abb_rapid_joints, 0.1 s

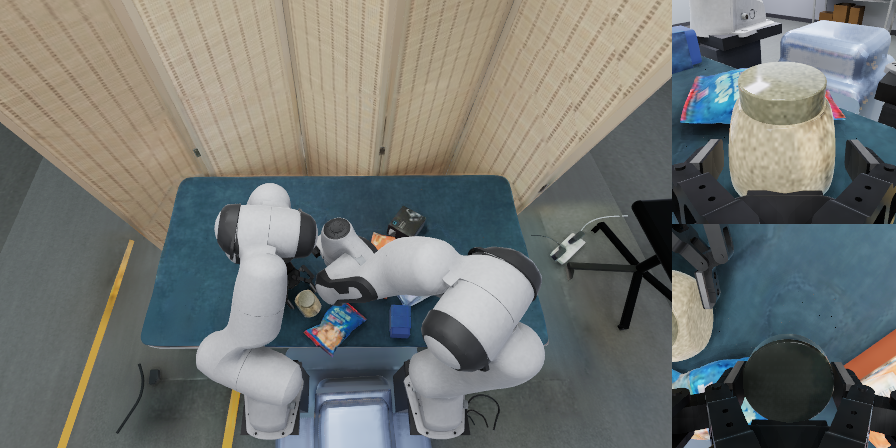R joints 11 -2 33 -152 4 148 -44, 303 37 124, -3 -2 -100, 63 -77 0, 57. L joints -21 39 26 -130 -41 89 138, 260 162 44, -74 -58 -34, -62 78 0, 85. Camera -122 25 1242, 49 2 -87, 0 -100 -2
T_ROB_R: MoveAbsJ [10.7,-2.3,32.9,-151.6,3.5,148.0,-43.6], vmax, fine, tool0;
T_ROB_R: g_MoveTo 56.9;
T_ROB_L: MoveAbsJ [-21.2,39.0,26.3,-129.9,-41.2,88.8,138.3], vmax, fine, tool0;
T_ROB_L: g_MoveTo 85.0;

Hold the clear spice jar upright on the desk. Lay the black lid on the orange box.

T_ROB_R: MoveAbsJ [8.9,-4.7,29.2,-155.1,4.8,150.9,-59.0], vmax, fine, tool0;
T_ROB_R: g_MoveTo 37.9;
T_ROB_L: MoveAbsJ [-20.7,39.2,27.0,-128.2,-40.5,87.4,138.0], vmax, fine, tool0;
